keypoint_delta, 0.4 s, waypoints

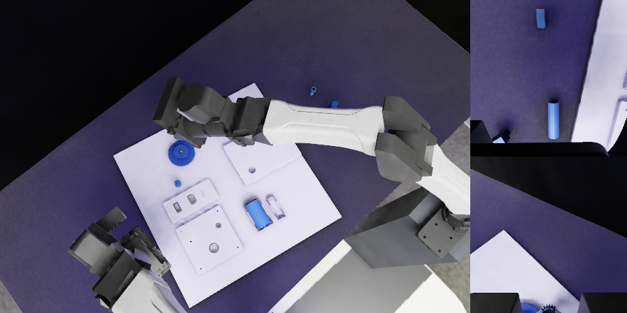R -124 827 312, -75 63 22, 29 0 96, 12. L -168 822 8, -16 97 19, 75 0 66, 42. Camera 880, 0 95 30, 100 0 0

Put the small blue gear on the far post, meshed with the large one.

R501508501505503511498503487 L499501500497499501497498501
